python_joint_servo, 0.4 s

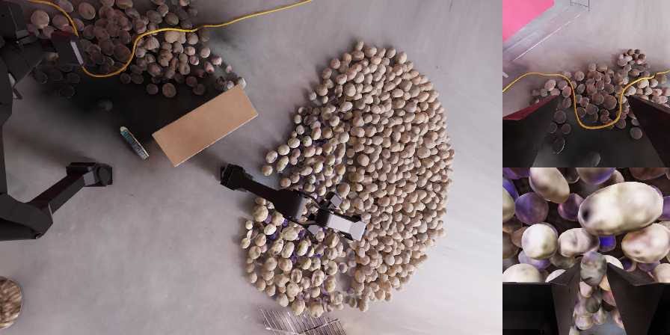R joints -112 119 96 -69 0 20, -145 -587 59, 2 4 -100, -74 67 1, 27. L joints -1 71 75 -45 0 0, 353 225 279, 75 -1 -66, -1 -100 0, 86. Camera 70 -123 861, -4 -23 -97, 1 -97 23
right.servo_j([-1.961, 2.078, 1.670, -1.204, -0.002, 0.347])
right.gripper.move(0.027)
left.servo_j([-0.015, 1.236, 1.300, -0.786, -0.001, -0.003])
left.gripper.move(0.086)

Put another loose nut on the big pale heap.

right.gripper.move(0.071)
